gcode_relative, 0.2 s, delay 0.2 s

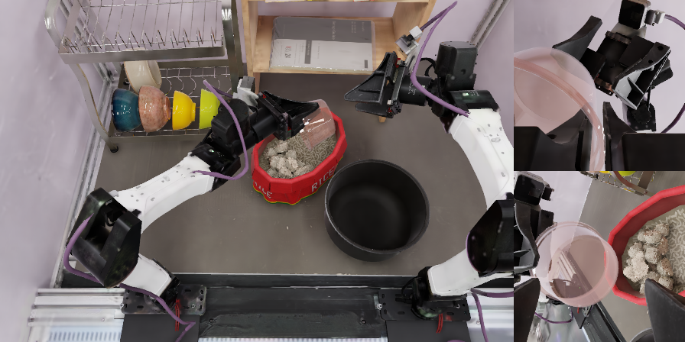R 369 -131 300, 40 88 -27, 35 -42 -84, 85. L 339 -38 312, 64 -76 -3, 6 1 100, 6. Camera -160 36 950, 48 5 -88, 3 -100 -4

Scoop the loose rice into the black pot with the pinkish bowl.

T1 G91 G1 X15.9 Y-28.0 Z-1.7 A-5.1 B-5.2 C-2.7 S84.8
T2 G91 G1 X21.3 Y-12.7 Z-3.4 A2.9 B0.7 C1.7 S0.0
